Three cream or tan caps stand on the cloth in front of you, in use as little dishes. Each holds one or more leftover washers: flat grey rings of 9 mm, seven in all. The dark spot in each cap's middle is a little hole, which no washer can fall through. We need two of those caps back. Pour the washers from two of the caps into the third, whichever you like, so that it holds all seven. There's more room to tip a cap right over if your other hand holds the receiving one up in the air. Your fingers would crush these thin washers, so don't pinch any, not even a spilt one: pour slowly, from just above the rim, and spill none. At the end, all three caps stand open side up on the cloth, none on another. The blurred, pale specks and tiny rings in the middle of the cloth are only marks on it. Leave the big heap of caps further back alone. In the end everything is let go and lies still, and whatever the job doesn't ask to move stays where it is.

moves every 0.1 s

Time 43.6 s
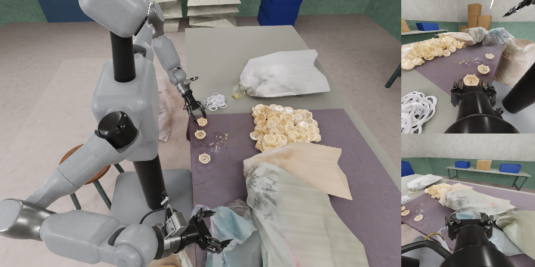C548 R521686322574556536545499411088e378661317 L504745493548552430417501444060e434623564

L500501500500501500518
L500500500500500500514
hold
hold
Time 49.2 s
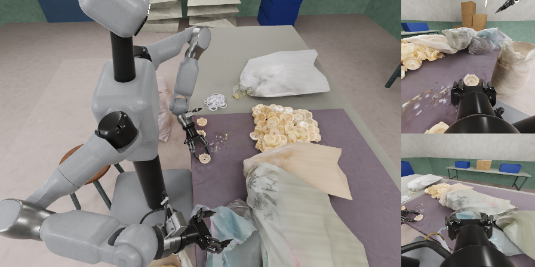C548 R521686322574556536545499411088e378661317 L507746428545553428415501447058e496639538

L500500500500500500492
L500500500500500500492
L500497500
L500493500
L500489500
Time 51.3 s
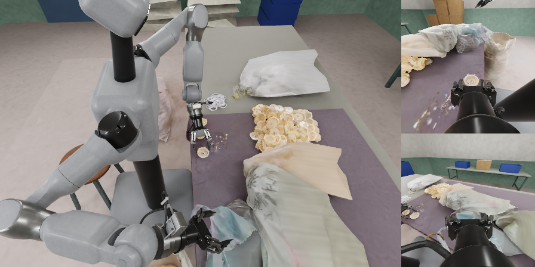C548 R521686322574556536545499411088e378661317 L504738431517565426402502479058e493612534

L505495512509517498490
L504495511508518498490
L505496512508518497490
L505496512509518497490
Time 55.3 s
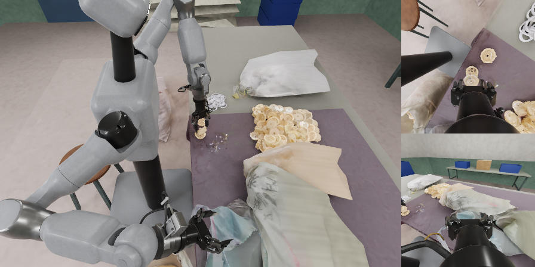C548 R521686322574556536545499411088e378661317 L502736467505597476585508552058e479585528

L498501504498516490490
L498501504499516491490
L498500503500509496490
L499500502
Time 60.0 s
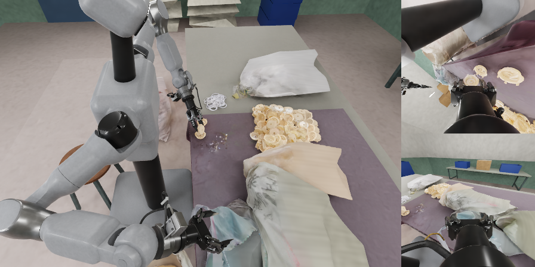C548 R521686322574556536545499411088e378661317 L500733465535551422551560562058e440621563

L502495487493490514490
L501496487493490515490
L501496487493490515490
L502497487493490514490
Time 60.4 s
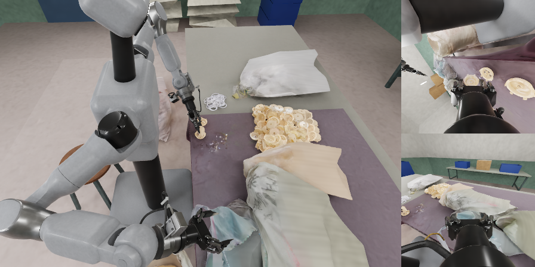C548 R521686322574556536545499411088e378661317 L501732460536551422527574561058e437625564

L502497486492489514490
L502497486492489514490
L502498486492490514490
L503497486492489514490e495516501
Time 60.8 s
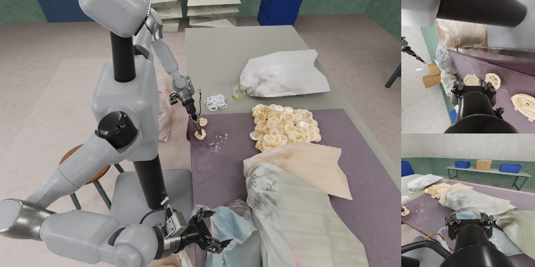C548 R521686322574556536545499411088e378661317 L502732455537550422501584554058e432633565

L502498486493489514490
L500500485493490514490
L499502485493491515490
L499502485493490515490
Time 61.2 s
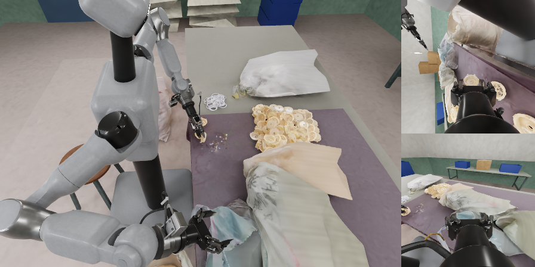C548 R521686322574556536545499411088e378661317 L504732450540550423474586543058e442631565

L500501484493490514490
L499501484492490514490
L500502485492490514490
L500502486492490514490
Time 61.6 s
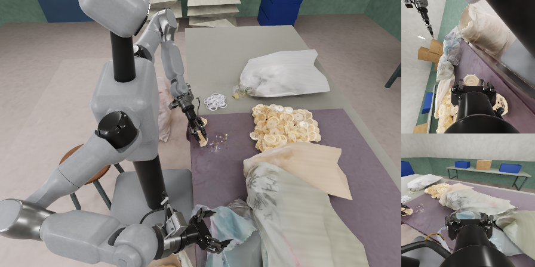C548 R521686322574556536545499411088e378661317 L504733444541550424451583528058e452632563

L501502485492491514490
L501503486492490514490
L502503486493490514490
L500503486493490515490
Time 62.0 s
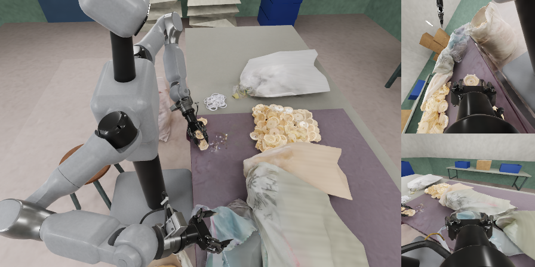C548 R521686322574556536545499411088e378661317 L505734439542551425431572510058e459635561

L501502486492490514490
L501503487492490514490
L501504488492490514490
L502504488492490514490
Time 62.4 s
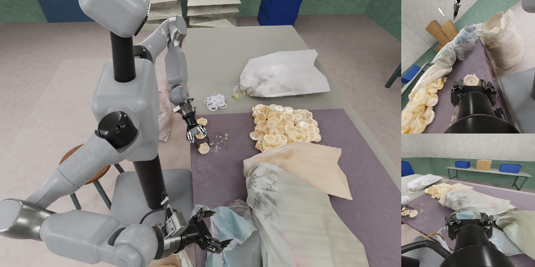C548 R521686322574556536545499411088e378661317 L505735435543551426418556491058e465638559

L501505489492489514490
L502506490492489513490
L501506491492490514490e520505490
L502507492492490514490e522502489
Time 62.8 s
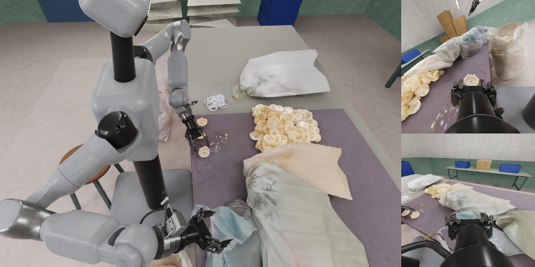C548 R521686322574556536545499411088e378661317 L506737431544551426411536471058e470642557

L502508494493490513490
L501509495493489514490
L501507495492489514490
L502507495492489514490e517502489
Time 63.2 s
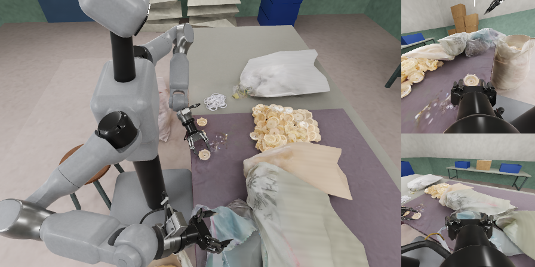C548 R521686322574556536545499411088e378661317 L506740429545552428412513454058e475645554

L502510496493491512490e522500486
L501512498495494509490
L501513501498496505490
L500511500e516500489
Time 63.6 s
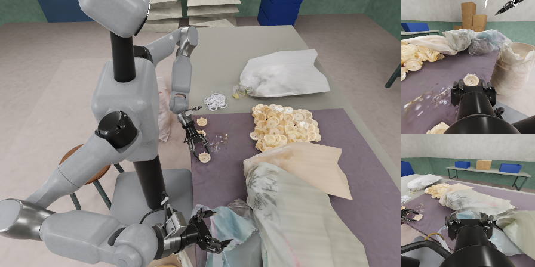C548 R521686322574556536545499411088e378661317 L506744428545552428415500447058e480646551

L501507500e519496487
L501507501
L501505502501500500519
L501502501501500499519
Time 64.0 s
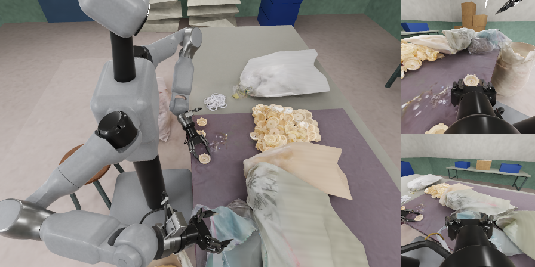C548 R521686322574556536545499411088e378661317 L507745427545552428415501447066e485645548

L501502501500500500515
hold
L500502501
hold
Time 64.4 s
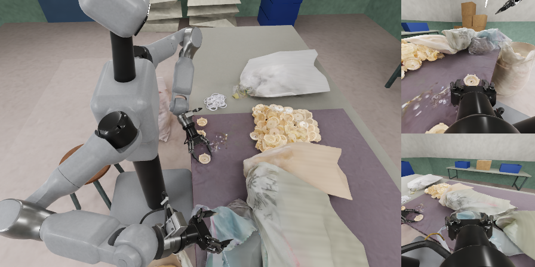C548 R521686322574556536545499411088e378661317 L507746428545552428415500447075e484645548

hold
L499495502500500500512
L498489504500500500512
L497485504500500500509e500482501
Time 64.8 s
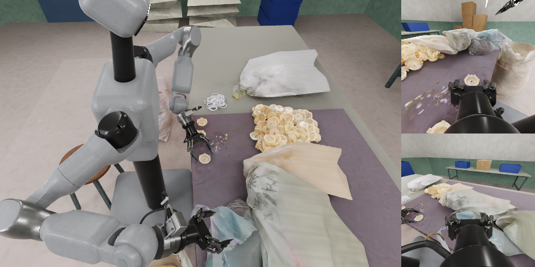C548 R521686322574556536545499411088e378661317 L506744429545553428415500447086e483643549

L497484503e501481500
L497484503
L497484504
L497485504
